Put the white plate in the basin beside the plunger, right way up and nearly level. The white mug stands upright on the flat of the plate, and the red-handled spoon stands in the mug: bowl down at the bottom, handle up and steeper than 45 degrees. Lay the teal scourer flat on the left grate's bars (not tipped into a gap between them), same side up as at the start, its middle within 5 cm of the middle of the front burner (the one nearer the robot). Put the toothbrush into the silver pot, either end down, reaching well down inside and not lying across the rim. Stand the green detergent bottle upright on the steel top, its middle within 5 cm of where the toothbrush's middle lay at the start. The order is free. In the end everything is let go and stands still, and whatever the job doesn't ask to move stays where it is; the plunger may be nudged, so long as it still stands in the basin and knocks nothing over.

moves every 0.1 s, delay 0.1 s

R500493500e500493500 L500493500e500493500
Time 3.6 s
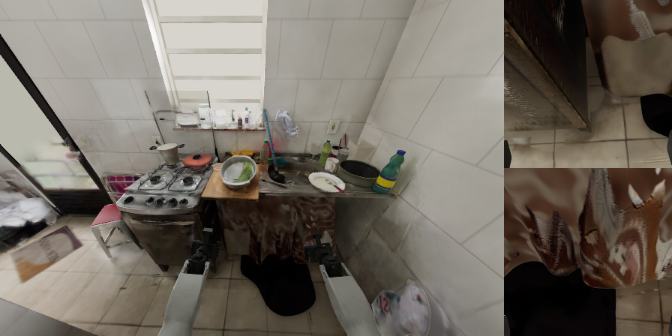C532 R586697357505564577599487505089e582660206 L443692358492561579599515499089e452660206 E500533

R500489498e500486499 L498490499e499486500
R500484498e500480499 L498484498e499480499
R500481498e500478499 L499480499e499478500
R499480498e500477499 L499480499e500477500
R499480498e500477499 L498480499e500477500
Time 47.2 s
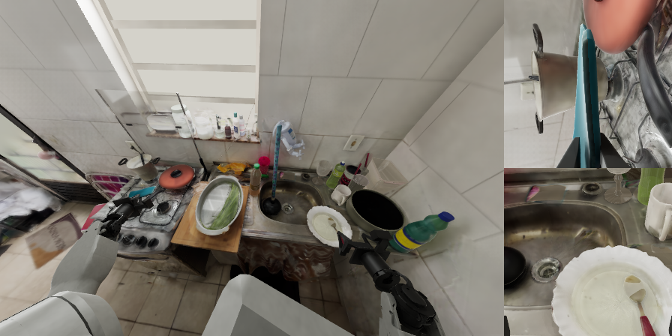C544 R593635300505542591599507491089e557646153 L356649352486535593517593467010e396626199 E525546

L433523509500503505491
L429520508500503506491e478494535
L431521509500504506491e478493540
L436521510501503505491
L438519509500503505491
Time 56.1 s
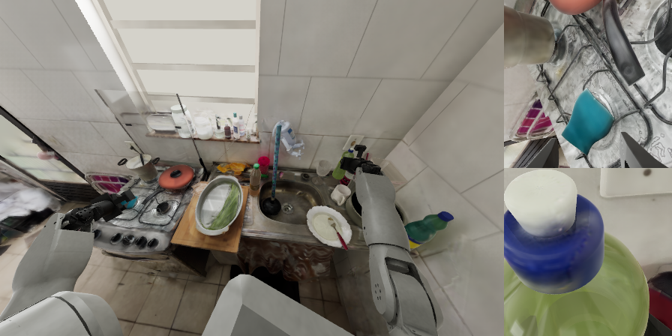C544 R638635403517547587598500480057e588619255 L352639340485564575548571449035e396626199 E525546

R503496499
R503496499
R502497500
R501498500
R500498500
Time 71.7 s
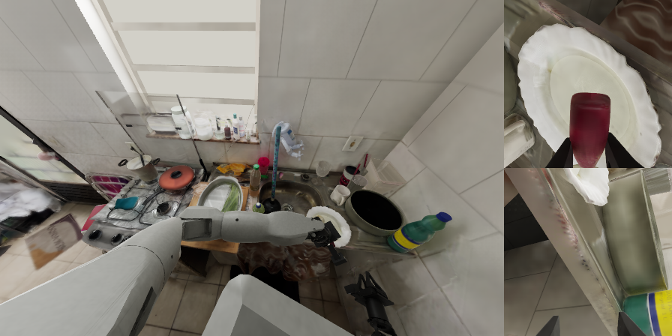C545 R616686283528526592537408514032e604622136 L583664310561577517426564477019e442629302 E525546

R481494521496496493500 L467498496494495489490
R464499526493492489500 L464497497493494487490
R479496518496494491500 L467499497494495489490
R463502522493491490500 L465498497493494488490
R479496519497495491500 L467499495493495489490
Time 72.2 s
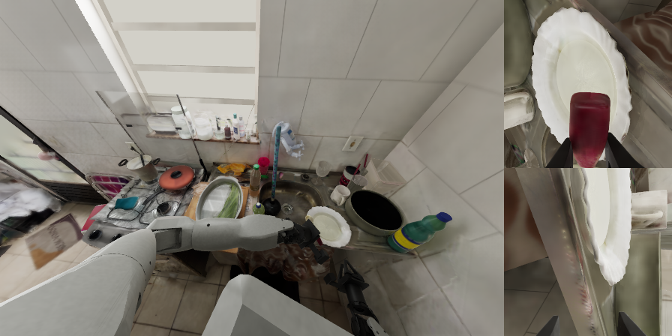C545 R603686292523532592518406528032e606625143 L568661309575564516445574462019e419630292 E525546

R477499516497495493495 L465499494492494488490
R492495511500498496495 L467500496493493490490
R485502508497496495500 L466499495492493490490
R490501506498497496500 L469498494492494490490
R494500505 L467497495492493489490
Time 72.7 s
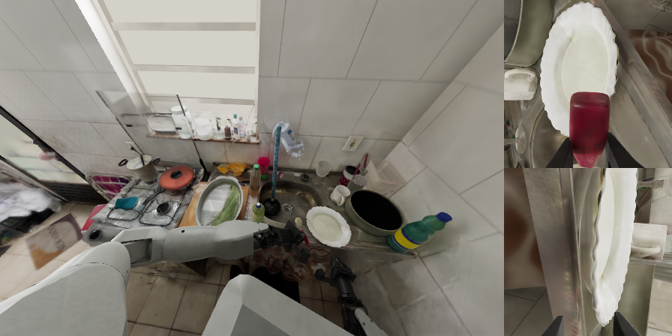C545 R594687296519535592507406534027e607627148 L554657308585549518467578447019e400626281 E525546

R501498503 L468500496492493490490
L467500494491493490490
L470499495491494491490
L467497495491493490490
L472498496493494491490e475486480
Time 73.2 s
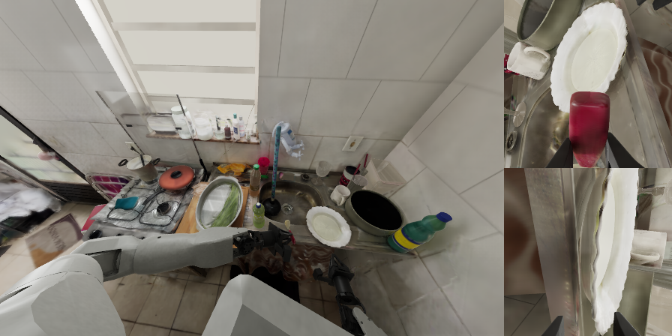C545 R594687296519534592507406533027e608627148 L539654307591535523489573432019e385620271 E525546

L470498496492493490490e475484479
L475500494492494492490
L478500493494495493490
L480499496495496494490
L488497500497497496490
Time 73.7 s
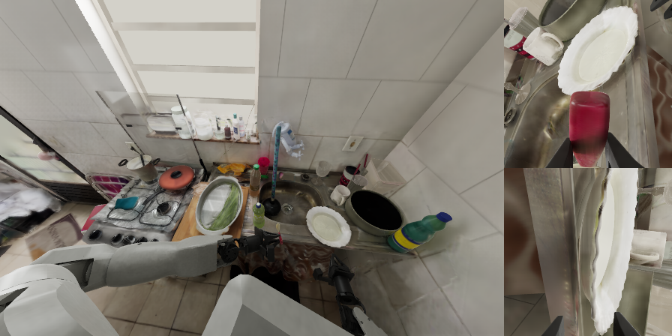C545 R594687297519534592507406533027e608627148 L528653306592526529505565424019e376613264 E525546

L495500499
hold
hold
hold
R503503509
R505505519
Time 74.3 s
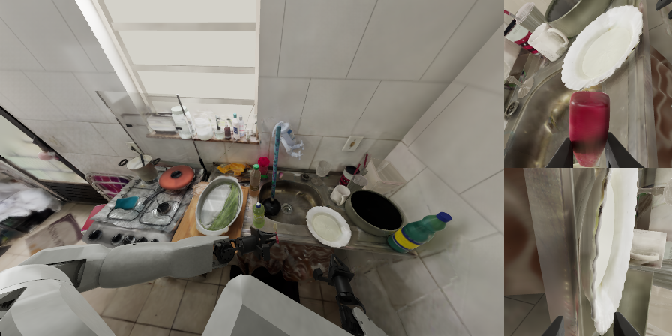C545 R594686297519534592507406533027e607628150 L526653306592526530507563423019e374611263 E525546

R507506526
R506506527
R504507523
R502508519
R501508516
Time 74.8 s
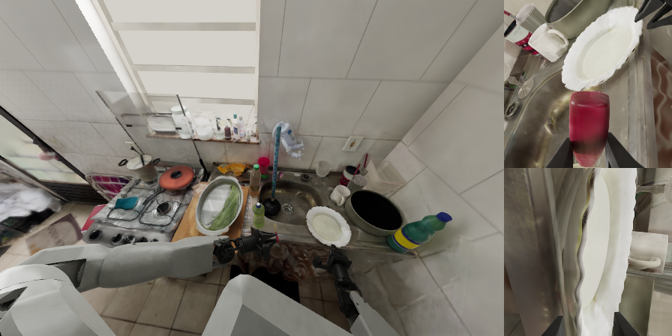C545 R599688309520533592507406532027e606632158 L526653306592525530508563423019e374611263 E525546

R501508514
R500505509500500501472
R499503504500500501472
R498502500500500500486
hold
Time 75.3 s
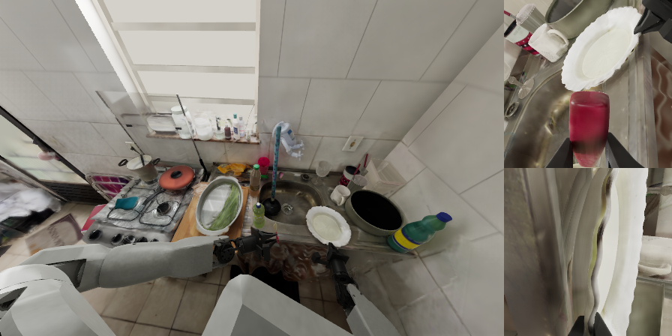C545 R599691312520535592508406534004e605634161 L526653306592525530508563423019e374611263 E525546

R498500500
R498500501
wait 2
R496495501
R492489503
R485480505
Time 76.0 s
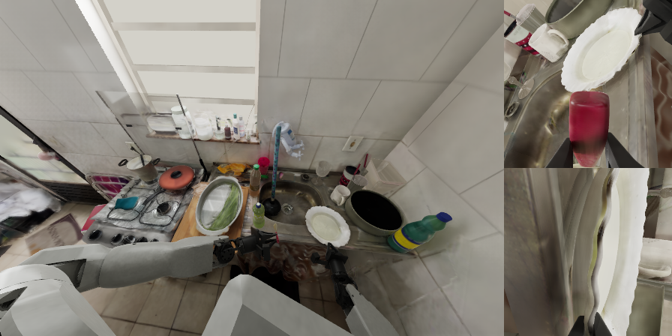C545 R598691312520535591508406535004e605634161 L526653306592525530508563423019e374611263 E525546

R483472507
R486471508
R490474508
R497484506
R501490505
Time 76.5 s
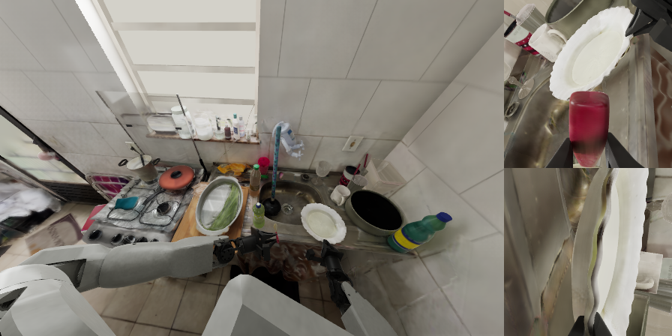C545 R590683313519536591508407535004e605635161 L526653306592525530508563423019e374611263 E525546

R503493504
R503494504
R503494504
R503494504
R503495503
R502496502
R501498501
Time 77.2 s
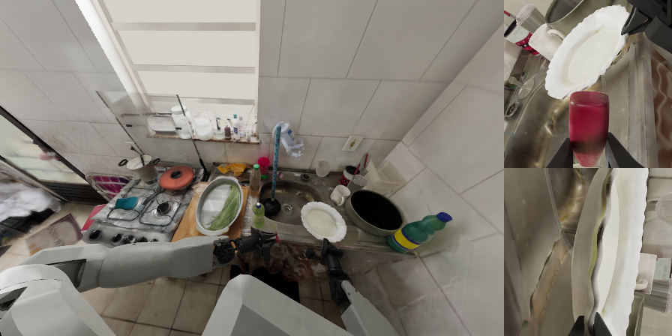C545 R590682314519535592508406534004e605635162 L526653306592525530508563423019e374611263 E525546

hold
hold
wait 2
R498499510498497500496
R497498520497495500496
R496495536495491500496
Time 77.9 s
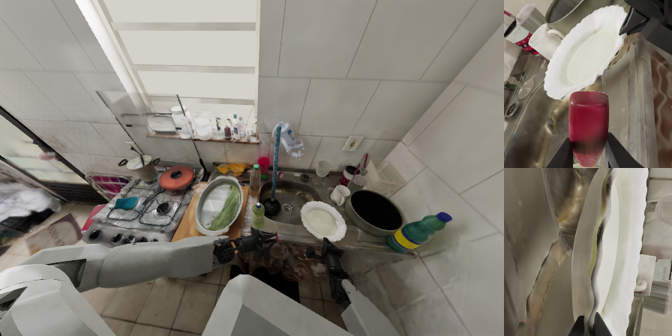C545 R589681317516537591507407537004e606635165 L526653306592525530508563423019e374611263 E525546

R498494532497493500496
R496493537496492500496
R494497528496493501496
R493499534494491501496
R495497528496493501496
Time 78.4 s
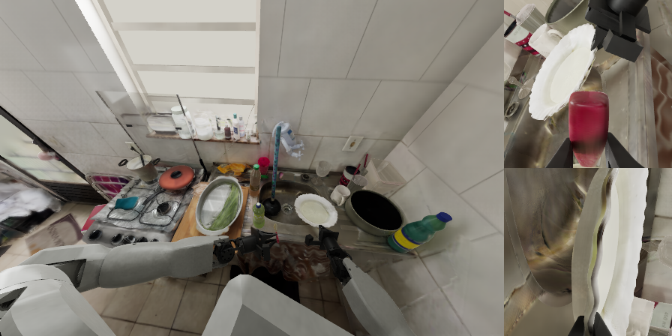C545 R588679330505544590501410544004e610635178 L526653306592525530508563423019e374611263 E525546

R494497536494492501496
R494496530496493501496
R492502536493492501496
R491506541490491501496
R491519541485493500496
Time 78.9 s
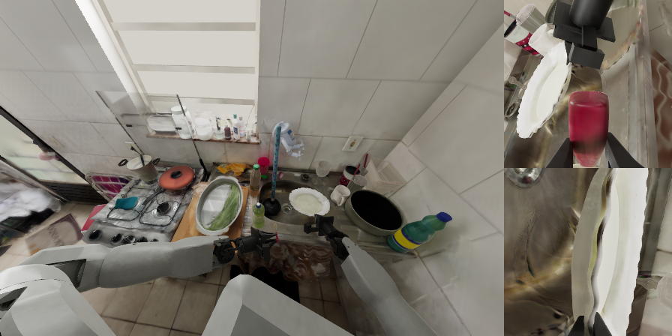C545 R586681347491556582493417556004e611635196 L526653306592525530508563423019e374611263 E525546

R493522538485497499496
R493527530486499499496
R492531523486500499496
R492528515490500500496
R493522510494500501496
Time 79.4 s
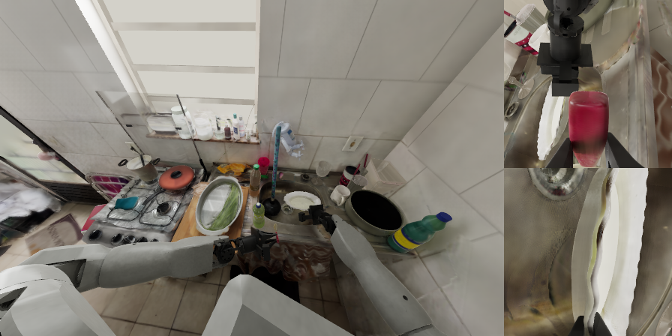C545 R585692359492572569490431571004e607635215 L526653306592525530508563423019e374611263 E525546

R495518507497499501496
R496520504
R496519503
R494518503
R495511499498500501514
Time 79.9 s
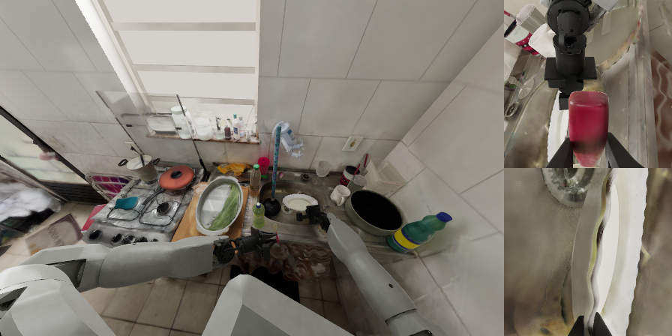C545 R585700362492574567489433573004e603635220 L526653306592525530508563423019e374611263 E525546

R496505495497500501508
R498508492492500500511
R499514490488500500500
R500517491486500499507
R498518491485500499506
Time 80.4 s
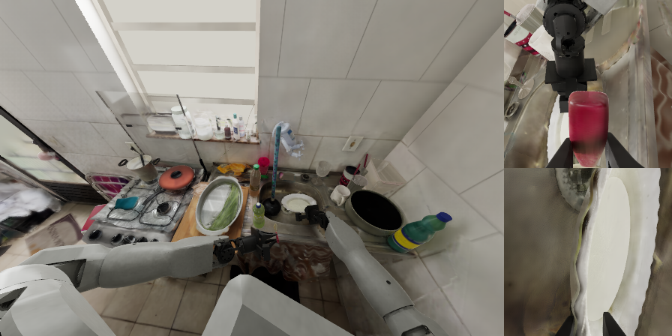C545 R584702361492579561488439578017e603635223 L526653306592525530508563423019e374611263 E525546

R496519491484500499507
R495520490484500499505
R495519491484500499506
R495519491484500500500
R495518492484500500500
